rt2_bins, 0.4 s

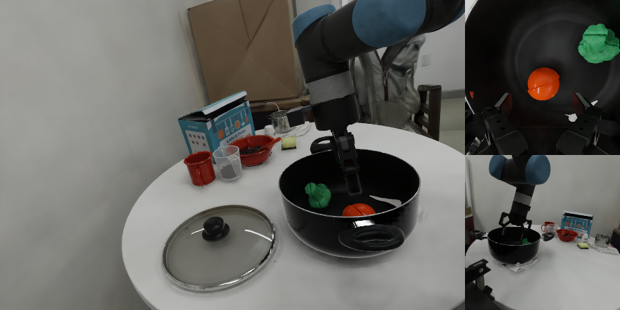R 394 17 112, -23 12 -97, 48 -85 -22, 77. Camera 206 454 405, 69 -61 -40, -71 -67 -21

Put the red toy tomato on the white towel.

0 124 130 113 128 128 128 23
